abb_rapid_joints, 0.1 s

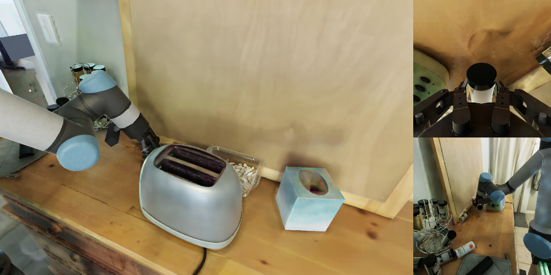R joints -213 -86 132 -164 -98 -164, 478 -196 65, 32 -38 -87, 78 63 1, 40. Camera 35 -561 526, 75 34 -57, 44 -90 5
MoveAbsJ [-213.5,-85.9,132.0,-164.5,-97.9,-164.4], vmax, fine, tool0;
g_MoveTo 40.1;

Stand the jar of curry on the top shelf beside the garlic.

MoveAbsJ [-213.3,-90.1,131.8,-160.5,-98.0,-150.6], vmax, fine, tool0;
g_MoveTo 0.1;
